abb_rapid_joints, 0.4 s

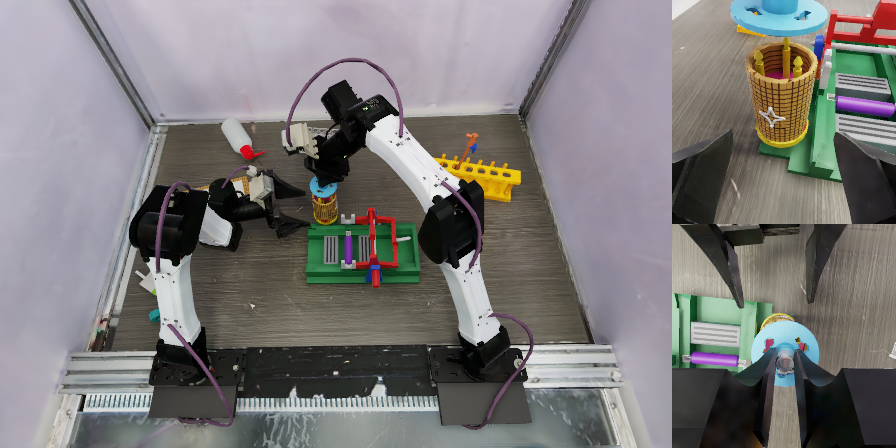R joints 33 128 132 -69 -33 -56, 383 27 191, -1 65 -76, 99 9 6, 15. L joints -10 122 45 77 70 1, 373 78 88, 18 -98 -1, -98 -18 0, 87. Camera -171 -29 950, 50 2 -87, -1 -100 -3
T_ROB_R: MoveAbsJ [32.7,128.0,132.0,-69.2,-32.7,-56.0], vmax, fine, tool0;
T_ROB_R: g_MoveTo 15.5;
T_ROB_L: MoveAbsJ [-9.7,122.4,44.8,76.7,69.5,0.7], vmax, fine, tool0;
T_ROB_L: g_MoveTo 87.0;

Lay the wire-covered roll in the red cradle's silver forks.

T_ROB_R: MoveAbsJ [32.6,131.0,132.5,-70.2,-34.0,-57.4], vmax, fine, tool0;
T_ROB_R: g_MoveTo 0.0;
T_ROB_L: g_MoveTo 87.5;
